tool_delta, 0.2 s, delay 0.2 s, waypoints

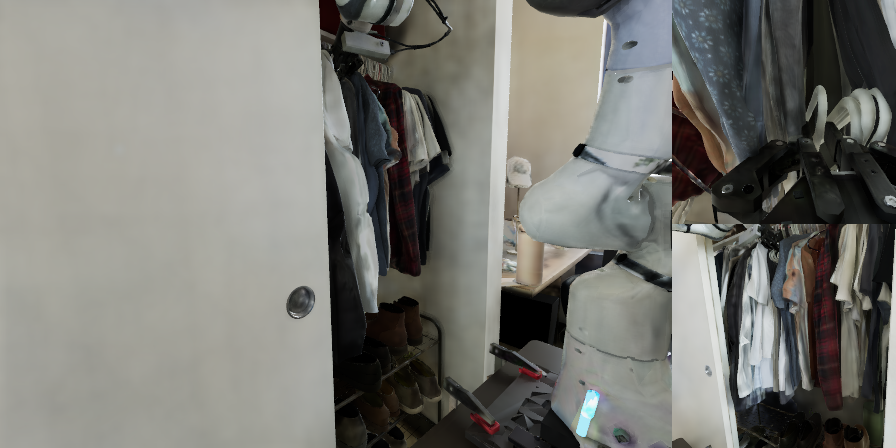R 6 -342 902, -36 56 74, -90 1 -44, 17. Camera 403, 0 12 99, 100 3 0

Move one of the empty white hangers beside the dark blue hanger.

R501499499499500500484
